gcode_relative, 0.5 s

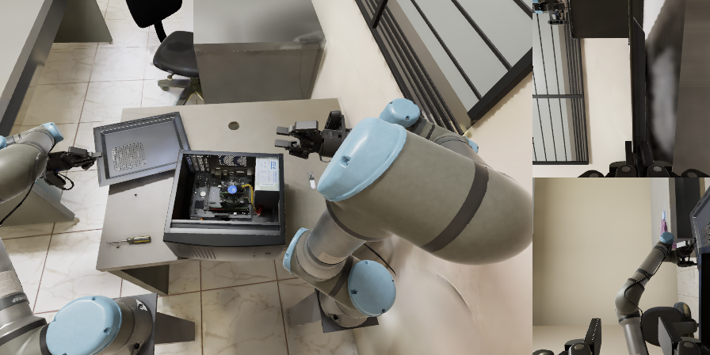R 396 -146 383, 24 97 0, 0 0 -100, 50. L 623 497 41, 11 -99 0, -1 0 -100, 6. Camera -60 -14 980, 48 -12 -87, -13 -99 6

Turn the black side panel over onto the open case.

T2 G91 G1 X3.5 Y6.4 Z106.6 A0.0 B0.0 C0.0 S0.0
